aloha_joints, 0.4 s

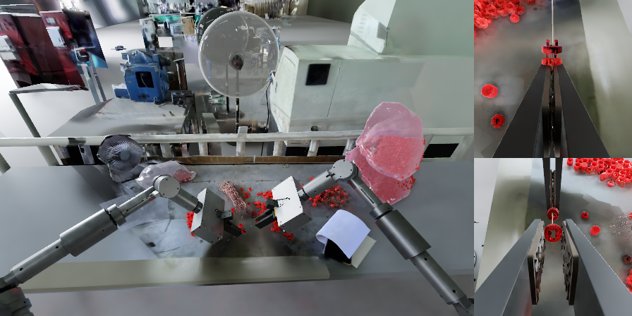R joints 130 -91 -92 -74 66 86 -62, 548 -73 115, 0 70 -71, 100 0 -1, 11. L joints 48 101 -65 -74 -59 65 47, 548 0 65, 0 -71 -71, -100 0 0, 0. Torso joints 199. Base. Camera 80 3 694, 82 0 -58, 0 -100 0
[0.839, 1.764, -1.127, -1.288, -1.030, 1.133, 0.812, 0.00, 2.262, -1.586, -1.612, -1.287, 1.146, 1.493, -1.090, 0.14, 0.199, 0.000, 0.000, 0.000]

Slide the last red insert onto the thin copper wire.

[0.839, 1.764, -1.127, -1.288, -1.030, 1.133, 0.812, 0.00, 2.267, -1.593, -1.618, -1.279, 1.140, 1.485, -1.090, 0.07, 0.199, 0.000, 0.000, 0.000]
